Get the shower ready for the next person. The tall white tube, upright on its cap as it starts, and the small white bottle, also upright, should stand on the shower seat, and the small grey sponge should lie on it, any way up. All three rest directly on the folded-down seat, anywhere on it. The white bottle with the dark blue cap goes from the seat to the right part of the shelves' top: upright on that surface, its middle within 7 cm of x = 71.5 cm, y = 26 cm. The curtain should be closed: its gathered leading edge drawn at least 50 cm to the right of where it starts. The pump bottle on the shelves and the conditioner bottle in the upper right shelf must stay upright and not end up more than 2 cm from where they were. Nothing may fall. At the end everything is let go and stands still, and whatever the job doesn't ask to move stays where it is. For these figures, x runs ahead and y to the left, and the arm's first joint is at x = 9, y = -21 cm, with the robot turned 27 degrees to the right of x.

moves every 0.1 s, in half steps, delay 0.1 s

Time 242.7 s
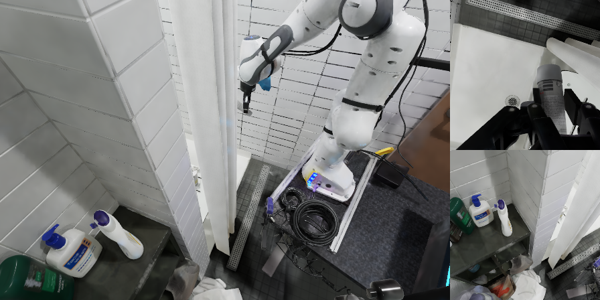C550 R526685468500600497486497401028e590547402

R490496514
R492498513
R496500508
hold
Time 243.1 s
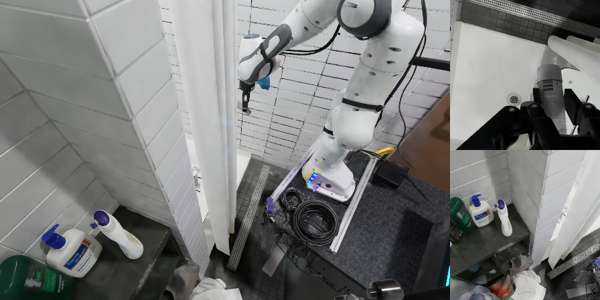C550 R525684470500600498485498401028e590547402

hold
hold
R502500496
R502498496
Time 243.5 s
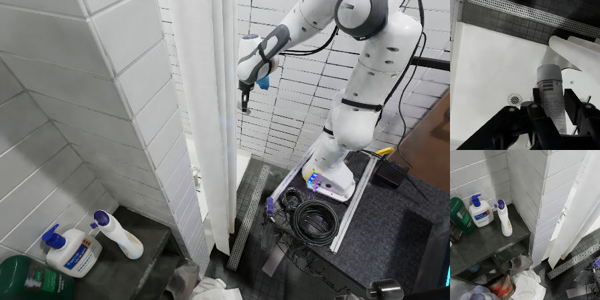C550 R524685470500600498485498401028e588548402

R502498496
R501498497
hold
hold
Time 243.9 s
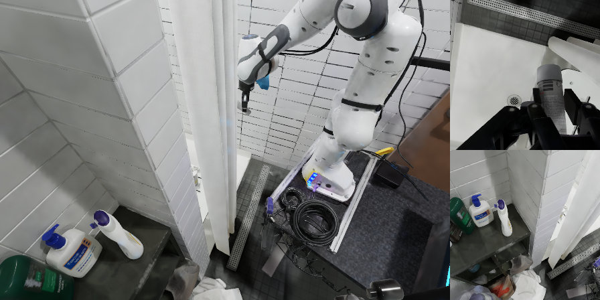C550 R525685470501600497485497401028e588548403

hold
R495504521501496502490
R488510542502492503490
R472528590502484506490
R458546630505478507490
R444570666505472507490
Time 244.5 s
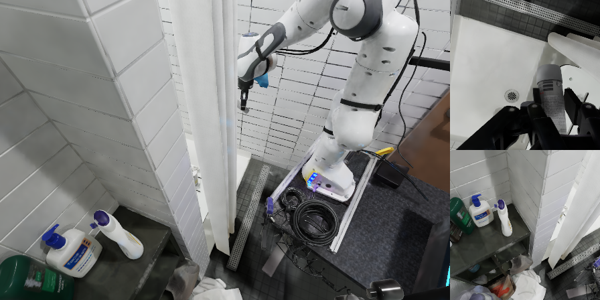C550 R522684475497600496490496401028e584549405

R433592686506466508490
R416624671502456513490
R404648650498450518490
R398674592489444527490
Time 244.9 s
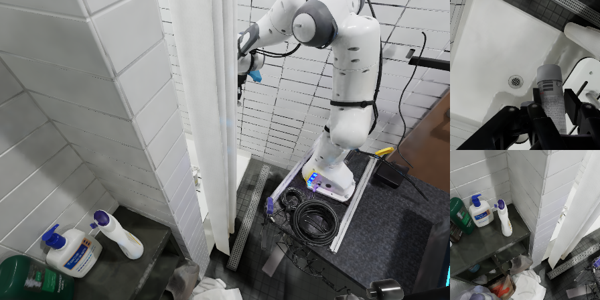C550 R513693497489599497508498400028e567560416

R393686542484442533490
R402684480480444538490
R408672439477448540490
R420656407477452540490
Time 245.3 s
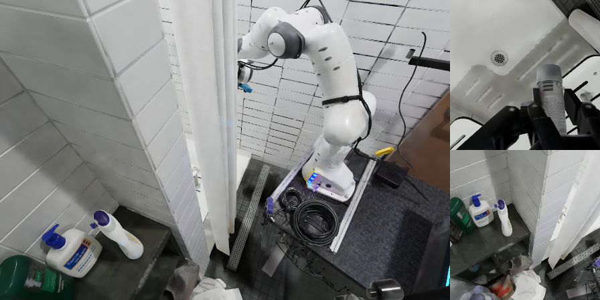C550 R498719501477596484537493407028e557578434

R427642390477456540490
R433634381475458541490
R435630377475460541490
R437632376475462541490
